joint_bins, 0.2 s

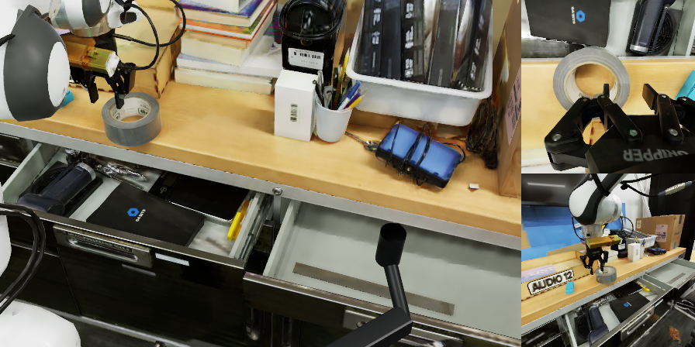R joints 4 13 12 -108 -4 121 17, 587 155 402, -3 0 -100, 0 100 0, 50. Camera -283 -451 1204, 67 22 -70, 31 -95 0

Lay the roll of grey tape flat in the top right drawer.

128 131 128 124 128 135 128 151
